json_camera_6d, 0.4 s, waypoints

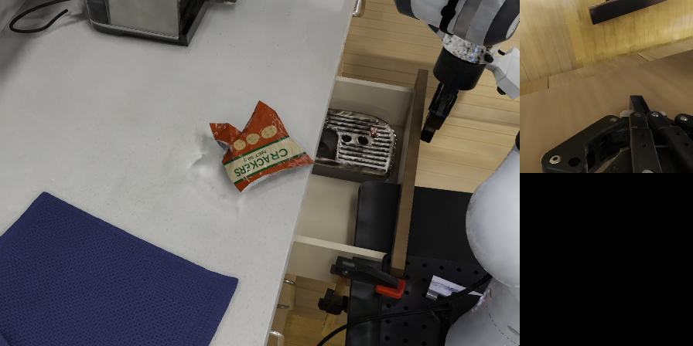R 296 -69 1151, -22 76 61, -37 52 -77, 0. Camera 968, 0 -63 -77
{"arm": {"position": [0.296, -0.069, 1.151], "rotation": [0.903, 0.397, -0.164, -0.368, 0.517, -0.773], "gripper": 0.000}}

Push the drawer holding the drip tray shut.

{"arm": {"position": [0.225, -0.064, 1.180], "rotation": [0.847, 0.532, 0.005, -0.266, 0.432, -0.862], "gripper": 0.000}}
